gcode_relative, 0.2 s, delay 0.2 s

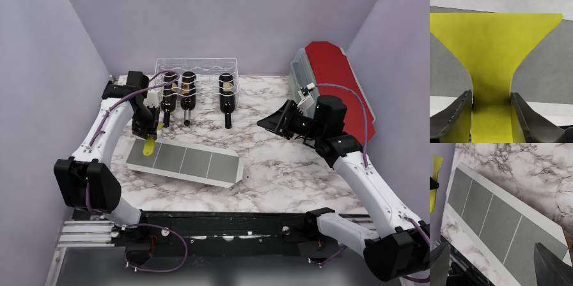R 293 -129 259, 64 69 -34, 22 -59 -78, 60. L 310 268 170, 26 -5 -96, -10 -99 3, 28. Camera -110 43 852, 49 -1 -87, -1 -100 0

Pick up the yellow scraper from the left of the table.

T1 G91 G1 X3.3 Y16.1 Z-7.3 A4.3 B2.3 C2.2 S55.3
T2 G91 G1 X3.8 Y-23.4 Z5.5 A0.2 B-0.4 C-5.4 S0.0
